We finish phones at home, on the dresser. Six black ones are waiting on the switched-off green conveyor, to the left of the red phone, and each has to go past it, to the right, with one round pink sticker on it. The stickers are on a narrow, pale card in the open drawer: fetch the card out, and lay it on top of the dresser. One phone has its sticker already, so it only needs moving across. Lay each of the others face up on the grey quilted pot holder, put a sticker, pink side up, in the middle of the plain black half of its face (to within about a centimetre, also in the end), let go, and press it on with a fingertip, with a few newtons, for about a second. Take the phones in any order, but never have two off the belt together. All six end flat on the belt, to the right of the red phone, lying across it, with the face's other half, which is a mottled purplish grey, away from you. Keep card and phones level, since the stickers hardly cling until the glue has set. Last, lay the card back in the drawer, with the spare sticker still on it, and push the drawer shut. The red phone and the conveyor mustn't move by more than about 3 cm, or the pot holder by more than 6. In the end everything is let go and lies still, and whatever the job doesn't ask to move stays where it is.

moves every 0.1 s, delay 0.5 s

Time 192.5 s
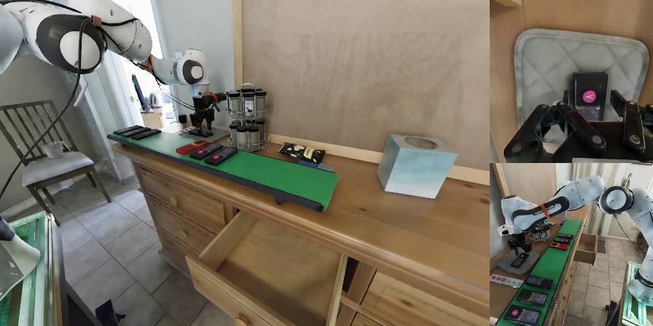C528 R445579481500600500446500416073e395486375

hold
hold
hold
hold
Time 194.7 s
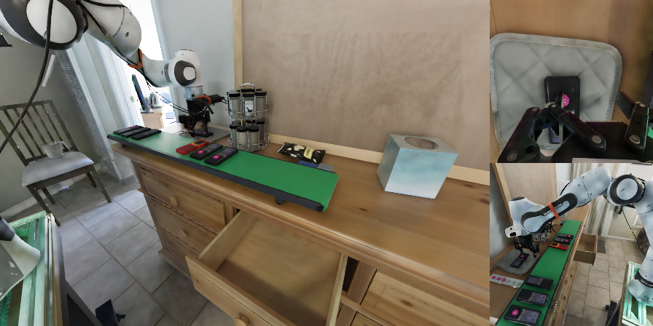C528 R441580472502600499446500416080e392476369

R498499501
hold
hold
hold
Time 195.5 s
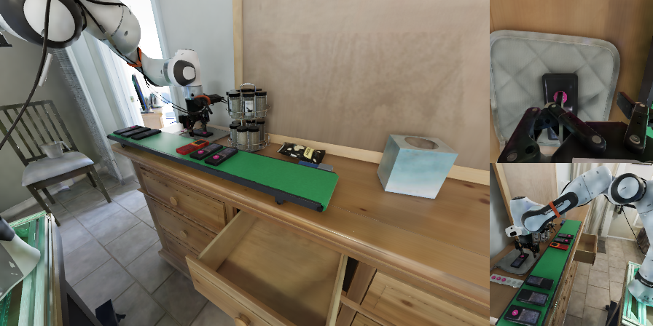C528 R439579472500600500446500416080e393475368

R500507500
R500508500
R500508501
R501507501
R502505501
R502505501
R502505501
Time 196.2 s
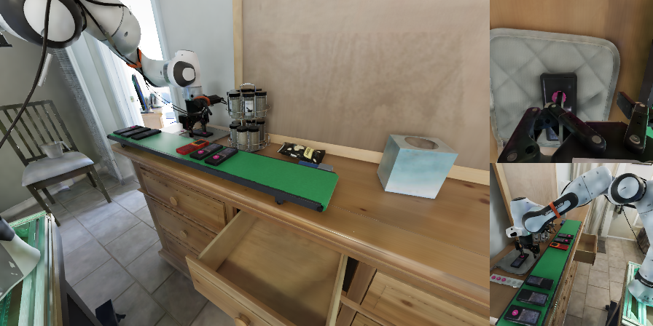C528 R439580472500600500446500416080e393475368

R502504501
R502504501
R502504501
R502504501
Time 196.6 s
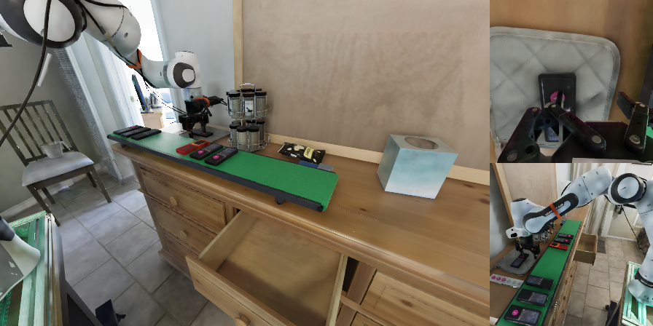C528 R438581472500600501446500416080e393476368

R502504501
R502504501
R502504501
R502504501
R502503500
R502503500
R502503500
R502503500
R501503500
R501503500
R501503500
R501503500
R501503500
R501503500
R501489500
R501476500
R501469506
R500462511
R499467520
R497475528
R497487533
R499495534
R501497526
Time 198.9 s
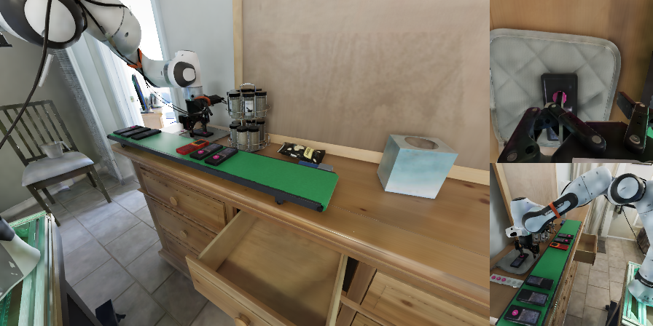C528 R440579473500600501446501416080e393476368

R503500518498500500508
R504501510498500499508
R504497506499500499506
R503497503
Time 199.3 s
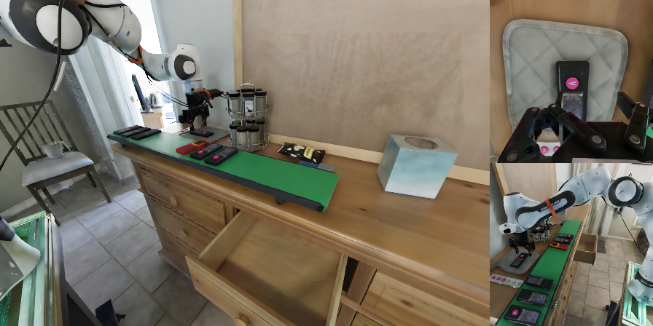C528 R439575479500600501447501415080e392479371

R502495502
R502495502
R502493503
R502493503
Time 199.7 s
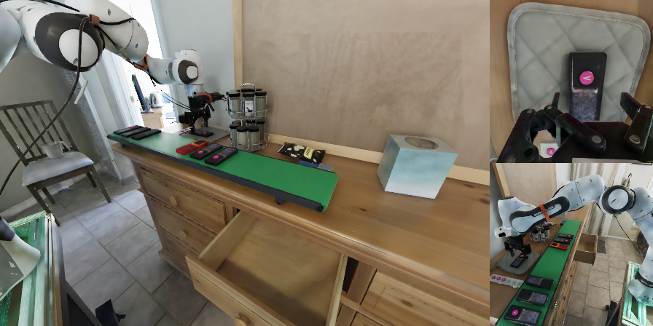C528 R439580485499600501447500415088e393486376

R502494504
R502495504
R502493504
R502491504
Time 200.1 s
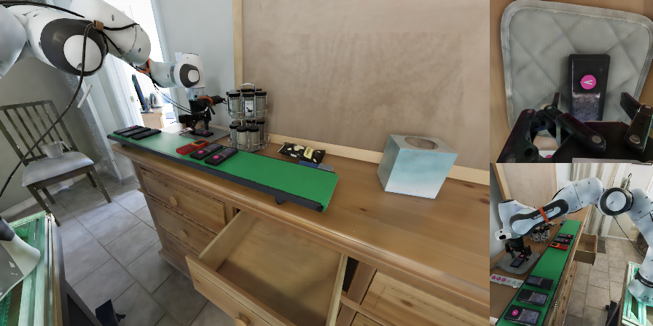C528 R439583484498600500447499415088e394488377

R502488504
R502488503
R502488503
R502488503
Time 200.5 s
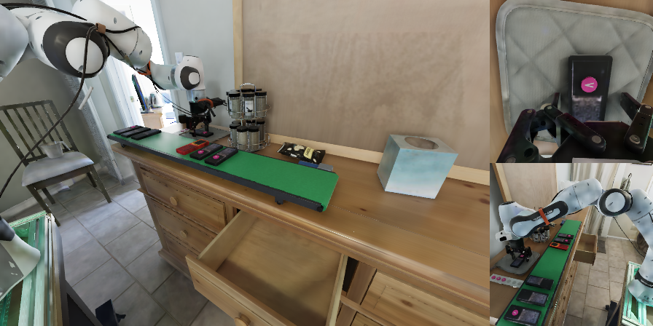C528 R439585484498600500447499415088e394489378

R501488503
R501489502
R500492499
R500495497
R499497496
R499499496
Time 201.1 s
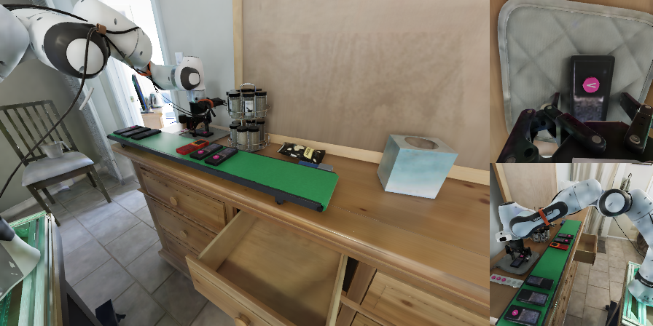C528 R439585485499600500447500415088e394489378

R498500496
R497501496
R498500496
R498500497
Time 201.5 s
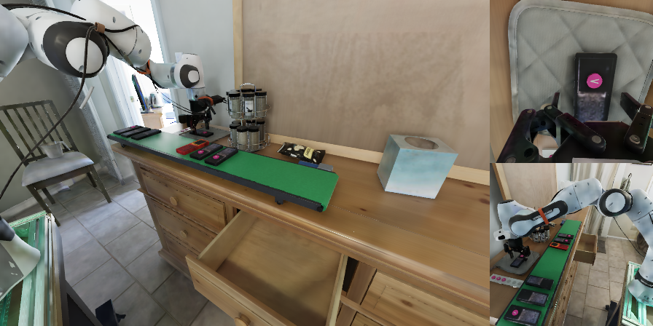C528 R440582486500600501447501415088e393489378

R499500497
R499500498
hold
hold
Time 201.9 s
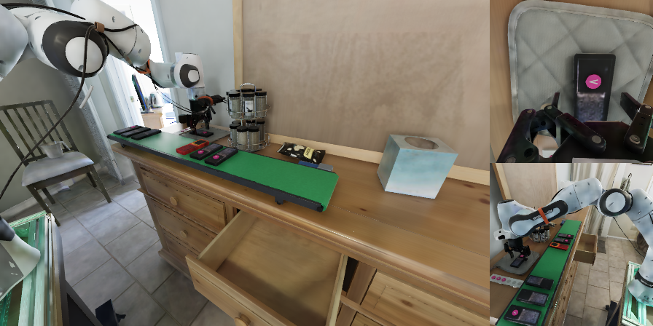C528 R439582486500600501447501415088e393488378

hold
hold
R500500500500500500464
R500500500500500500464
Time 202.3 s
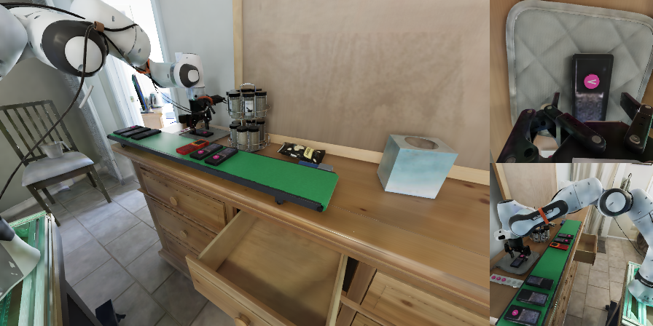C528 R439582485500600500447500415088e393488378

R500500501500500500467
R500500501500500500477
R500500501500500500487
hold
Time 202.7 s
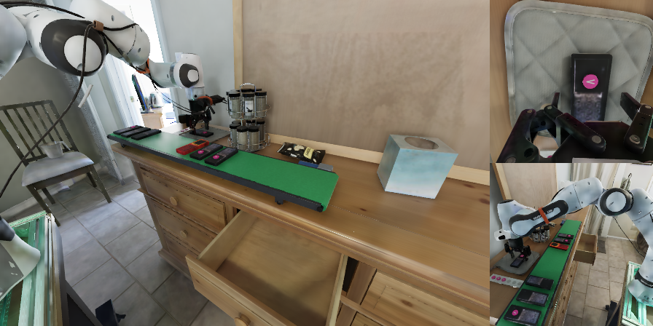C528 R439582485500600500447500415085e393488378

hold
hold
hold
hold
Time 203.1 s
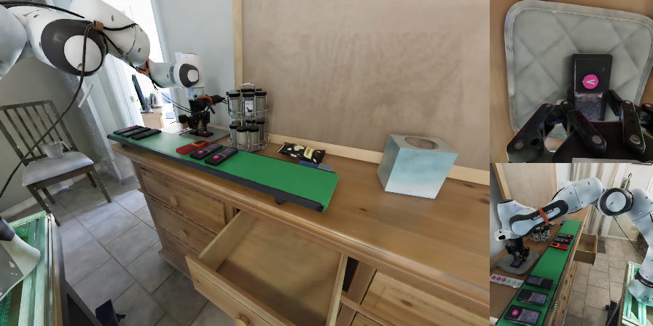C528 R439582485500600500447500415053e393488378

hold
hold
hold
R500500501500500500460
R500500501500500500460
R500500501500500500460
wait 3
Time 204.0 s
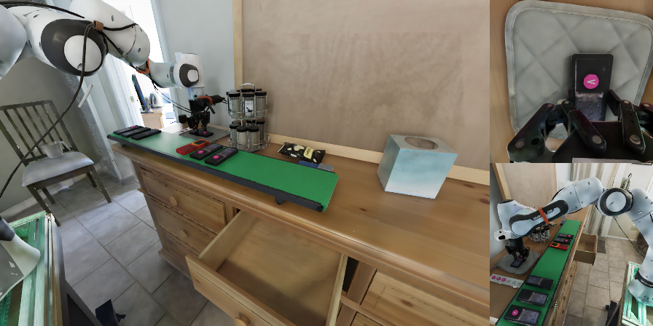C528 R439582485500600500447500415053e393488378

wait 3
R501492500
R501483500
R501467500
R500454500
R498450493501505501490
R495451486501509501490
R493466474501516502490
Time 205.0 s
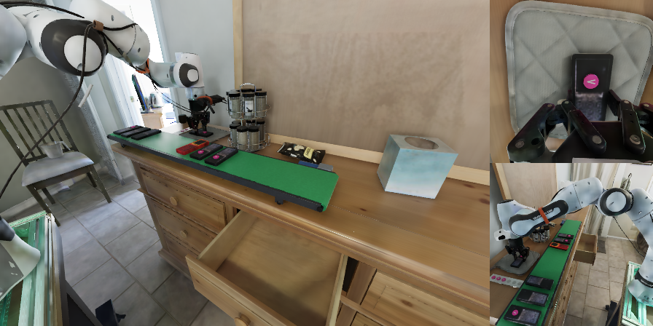C528 R439582485500600499447500415053e393487378

R491480462501521503490
R490493452501525504490
R490500447501527503490
R491502446502528502490
